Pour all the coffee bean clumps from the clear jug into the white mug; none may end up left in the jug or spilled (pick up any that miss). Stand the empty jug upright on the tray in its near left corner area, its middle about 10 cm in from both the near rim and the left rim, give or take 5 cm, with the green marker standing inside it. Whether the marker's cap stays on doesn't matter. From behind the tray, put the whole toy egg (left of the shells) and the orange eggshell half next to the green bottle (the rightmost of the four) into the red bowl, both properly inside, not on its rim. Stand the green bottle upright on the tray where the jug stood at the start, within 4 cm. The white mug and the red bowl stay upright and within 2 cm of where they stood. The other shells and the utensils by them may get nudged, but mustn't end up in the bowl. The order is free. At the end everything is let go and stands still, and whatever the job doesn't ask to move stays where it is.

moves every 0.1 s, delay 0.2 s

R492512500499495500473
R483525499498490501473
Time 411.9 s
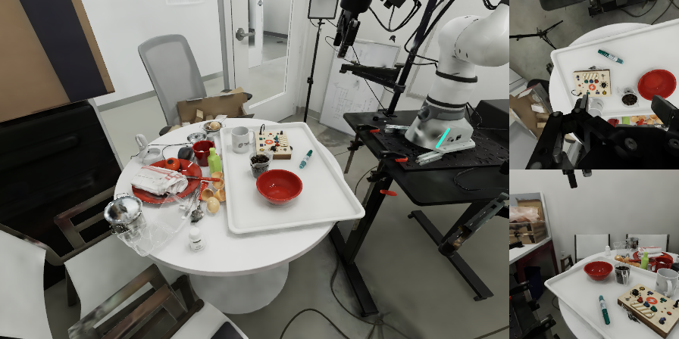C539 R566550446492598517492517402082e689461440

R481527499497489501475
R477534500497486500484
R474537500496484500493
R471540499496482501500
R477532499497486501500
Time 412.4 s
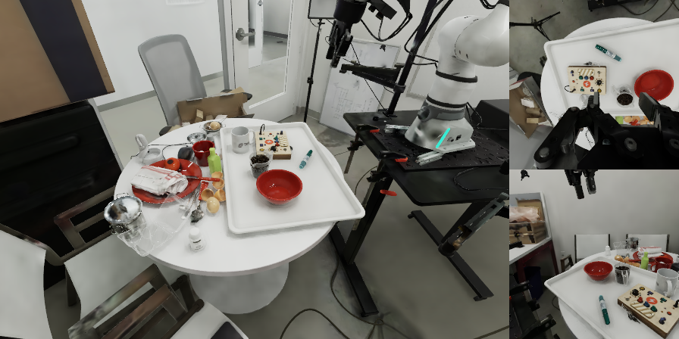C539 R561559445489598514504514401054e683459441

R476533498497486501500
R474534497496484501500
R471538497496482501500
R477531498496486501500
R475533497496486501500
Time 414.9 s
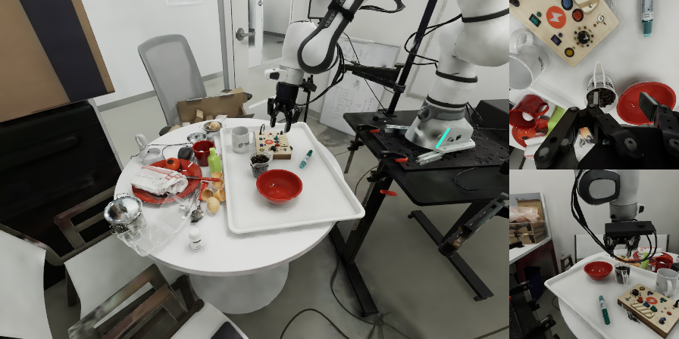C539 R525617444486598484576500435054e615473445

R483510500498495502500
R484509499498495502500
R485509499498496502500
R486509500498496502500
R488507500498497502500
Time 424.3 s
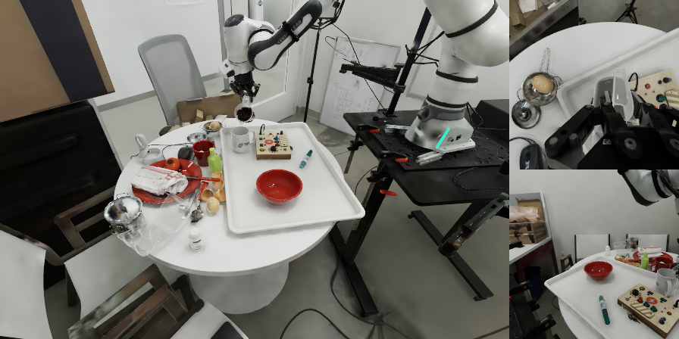C539 R495612503510593535596500471025e593499455

hold
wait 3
R498500498504497498490
R496500496508496497490
R494500494511494497490
R491500492513494497490
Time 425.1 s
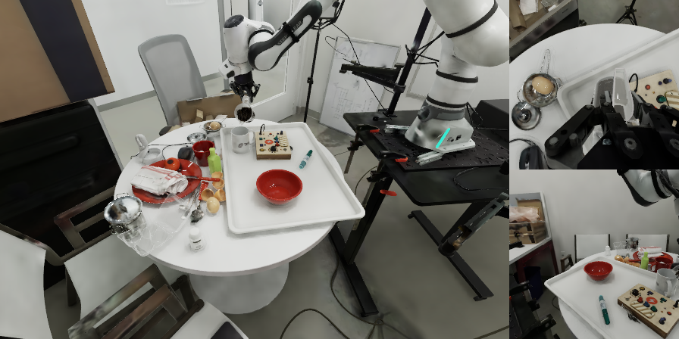C539 R495613503511592537596500471025e593500454

R491499493513494497490
R492498494512495497490
R492497496512495497490
R493496497512495497490
R493496497511496498490
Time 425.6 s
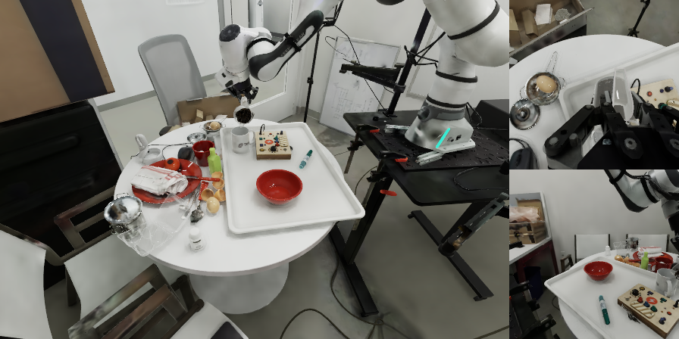C539 R492612499511584553598500480025e590502447

R494496497511496498490
R494497496511496498490
R495497496511496498490
R495498495510496498490
R496498495510496498490
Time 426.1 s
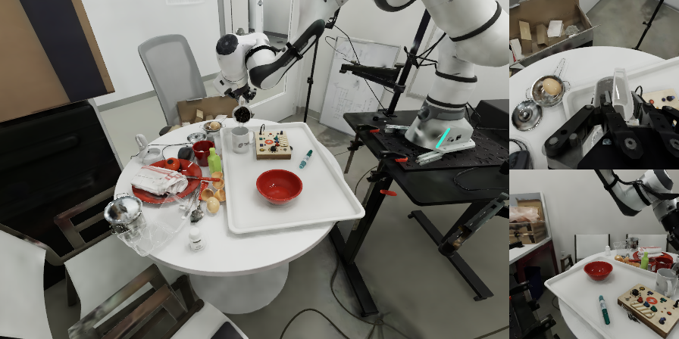C539 R490610497509576565599500486025e589504441

R496498496510496499490
R496497496511496499490
R497498495511496499490
R497498495511496498490
R498499494510496499490
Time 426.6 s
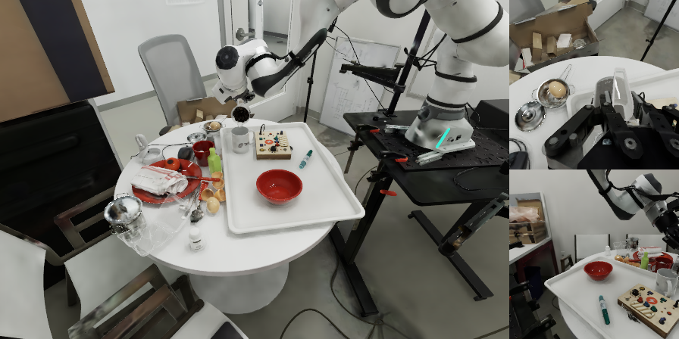C539 R488608494506567574600501491025e589506436

R498499494510496499490
R498500495511495499490
R499500495511496499490
R500501495511496499490
R501501494510496499490
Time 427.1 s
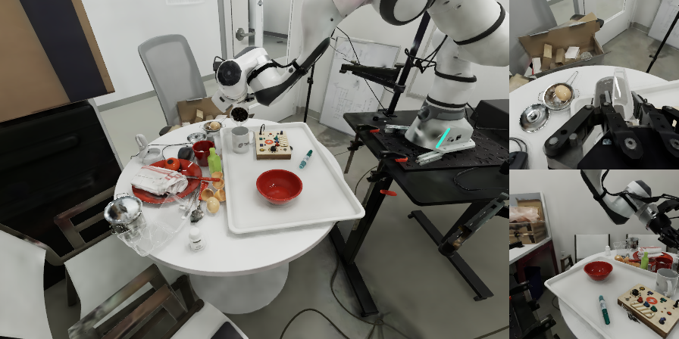C539 R487607491502556583600501497025e588508430

R502501495510496499490
R502501495510496499490
R503502495511496499490
R504503494511496499490
R505503493512495499490
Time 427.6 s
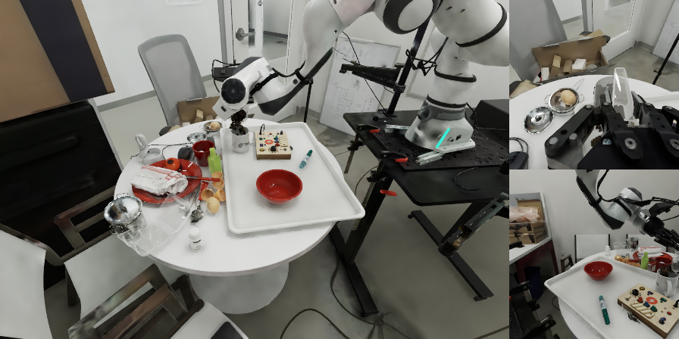C539 R485605487496543590600501504025e588511424

R506504492513495500490
R507504492514494500490
R508506491515494500490
R509507490516494500490
R509508489518493501490
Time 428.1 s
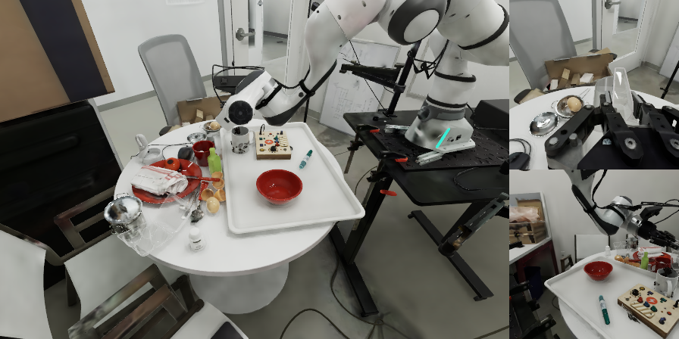C539 R484604483489529595599501511025e589515418

R509506500507498500490
R509505511495503498490
R508501522484508497490
R508498529476511496490
R508501529470512495490
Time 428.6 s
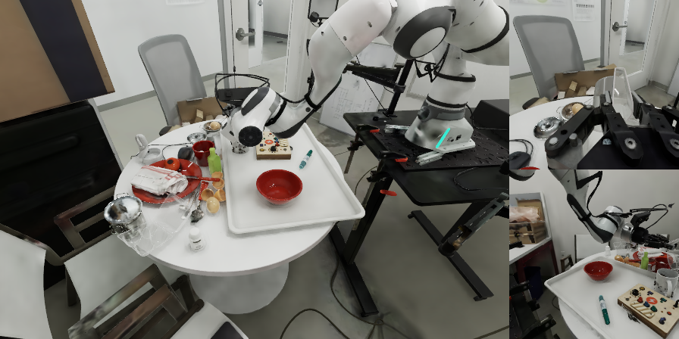C539 R485604480484516597599502516025e589518414

R509504525467512495490
R511508520466511496490
R512512516466510497490
R512514513466509498490
R512515511467509499490
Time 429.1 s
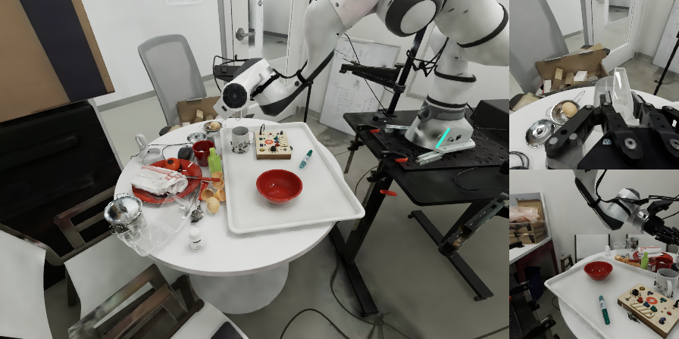C539 R486601491499544590600504499025e589510425

R509513506474506499490
R508512504477505500490
R507512501478504500490
R506512499479503500490
R505509499481502500490
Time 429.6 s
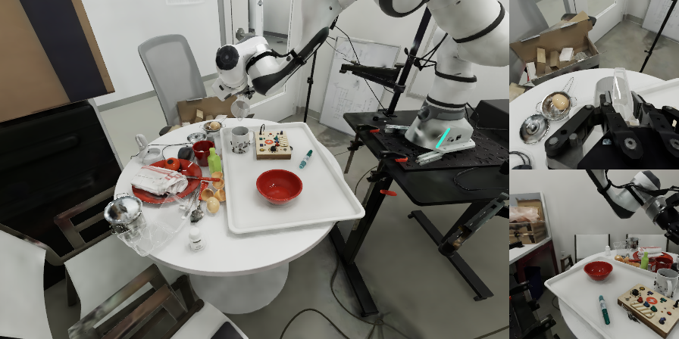C539 R489603497507563577599503488025e589504435

R504507500482502501490
R504507500482502501490
R504507500481503501490
R503507499482502501490
R501505497486500501490
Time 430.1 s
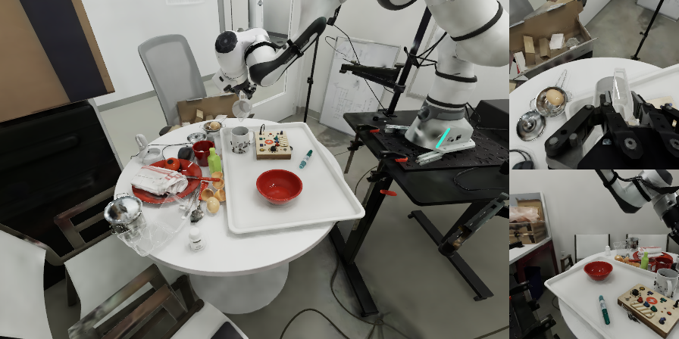C539 R491605500511574566598502482025e590502441

R499504495489499501490
R499504492491498501490
R499505491492498500490
R499504491492498500490
R500503495494498500490
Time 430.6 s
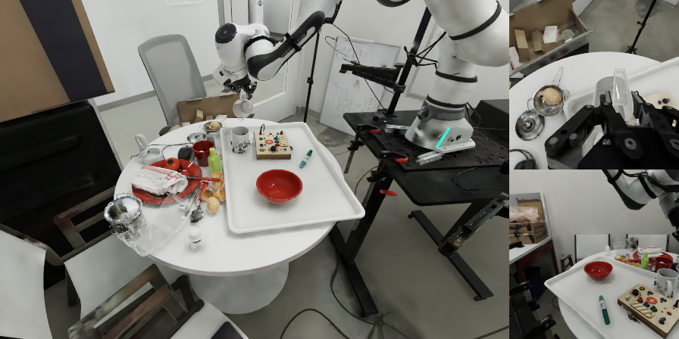C539 R492605501512579560598501479025e591501445

R500501498496499501490
hold
R503501499
R504501498
R504501498
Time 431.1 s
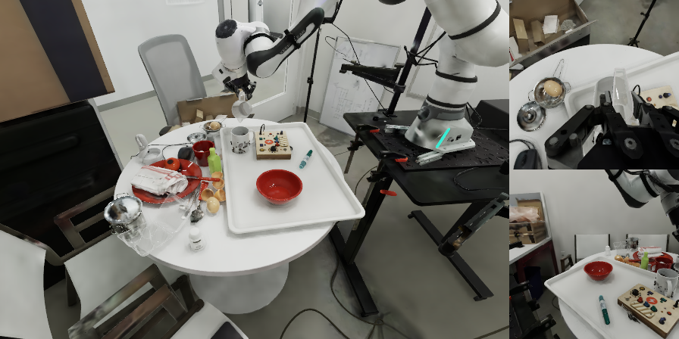C539 R491606500511583555598500480025e591501446

R502501499
hold
hold
hold
hold
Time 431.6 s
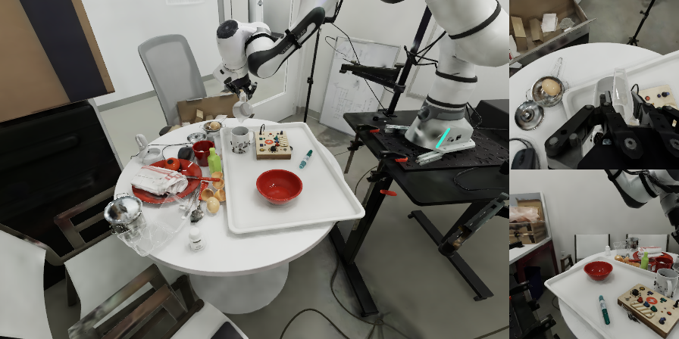C539 R491607499511583555598500481025e592499446

R509499488496497499490
R518499476492495498490
R519499475491495498490
R525498469489493497490
R528497467487492497490
R532499463485491496490
R526498473488493497490
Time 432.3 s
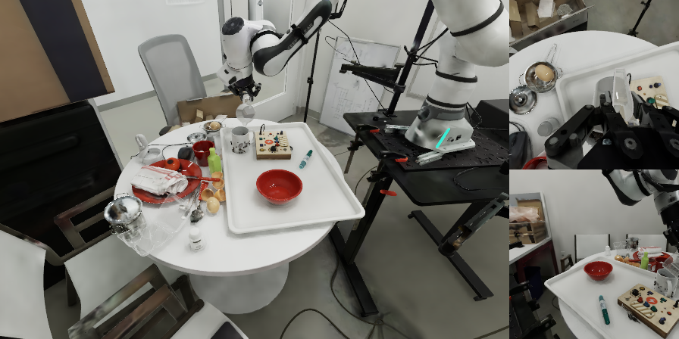C539 R496607491510587548599497486025e595494446

R527498473488493497490
R528499470487492497490
R531501465485491497490
R524501474488493498490
R525501473488493498490
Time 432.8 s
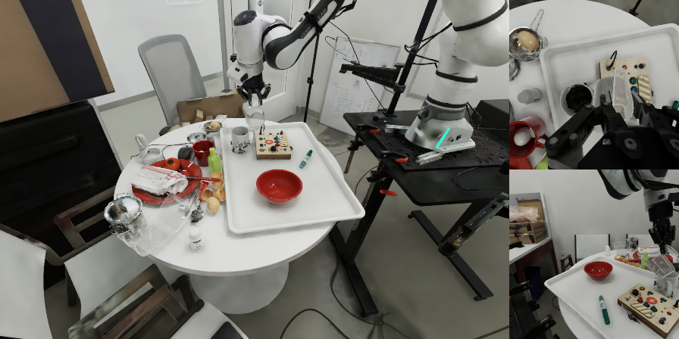C539 R506607478509594533600491497025e602485447

R526502471487492498490
R529504465485491497490
R523502475489493498490
R523503475488493498490
R524505472487492498490
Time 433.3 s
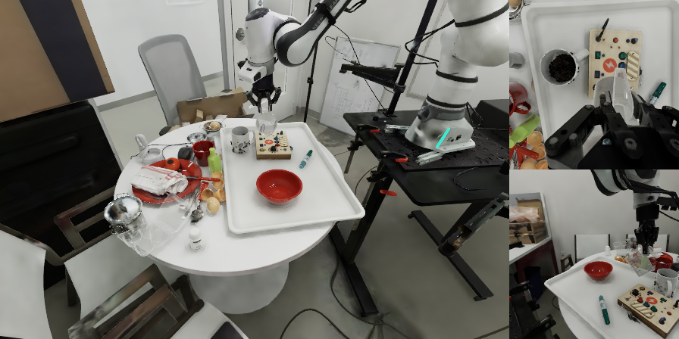C539 R514609467510597521599488507025e607480449

R527507467485491497490
R521505476489493498490
R521505475489493498490
R522506472488493498490
R525507466485492498490
